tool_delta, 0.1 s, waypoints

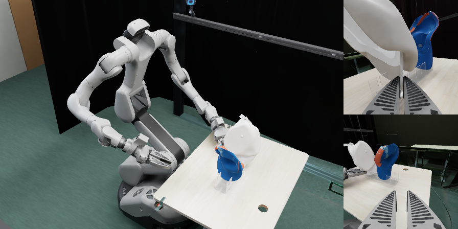R -19 1138 1220, 89 42 -15, -17 0 -99, 28. L 338 1246 1441, 26 16 -95, -96 12 -24, 8. Base. Camera 1321, 0 56 83, 100 0 0

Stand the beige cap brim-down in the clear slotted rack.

R500499501500501499501 L497500501500500500492 B499500500
